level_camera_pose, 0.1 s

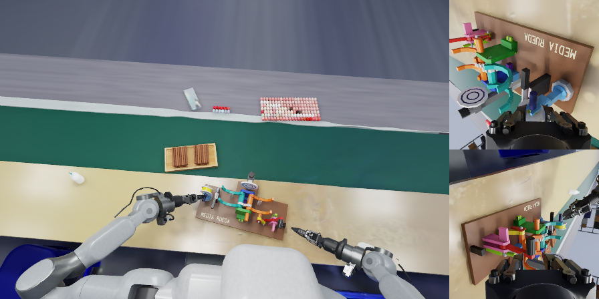R 299 1064 163, -74 48 46, -49 -87 12, 34. L -92 1123 319, 69 64 34, -71 70 13, 27. Camera 1256, 1 90 45, 100 -1 0
R575766291426548546451413512034 L477781330569564534429570513027

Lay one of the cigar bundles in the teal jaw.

R575766291426549546451414512035 L474773330562569537424565505029
